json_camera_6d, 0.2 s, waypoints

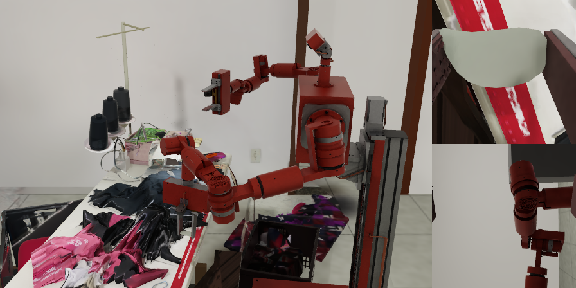R -38 -161 1845, -45 31 -84, 0 94 34, 65. L -95 288 1640, -4 96 29, -89 -17 43, 42. Camera 904, 0 -94 -34
{"right": {"position": [-0.038, -0.161, 1.845], "rotation": [-0.895, -0.150, 0.420, 0.002, 0.940, 0.340], "gripper": 0.065}, "left": {"position": [-0.095, 0.288, 1.640], "rotation": [-0.459, 0.236, -0.857, -0.888, -0.166, 0.430], "gripper": 0.042}}

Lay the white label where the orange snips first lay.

{"right": {"position": [-0.038, -0.161, 1.845], "rotation": [-0.895, -0.150, 0.420, 0.002, 0.940, 0.341], "gripper": 0.065}, "left": {"position": [-0.104, 0.336, 1.667], "rotation": [-0.470, 0.234, -0.851, -0.882, -0.163, 0.442], "gripper": 0.037}}
